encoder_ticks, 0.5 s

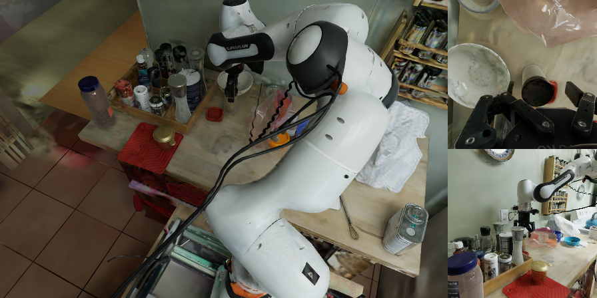R joints -21 45 58 -104 -46 122 -50, 556 305 96, -2 -1 -100, -96 -27 2, 84. Camera -193 -16 878, 53 25 -81, 43 -90 0
1807,2561,2709,860,1524,3438,1477,84

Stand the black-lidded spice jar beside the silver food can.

1825,2578,2690,867,1505,3460,1499,84
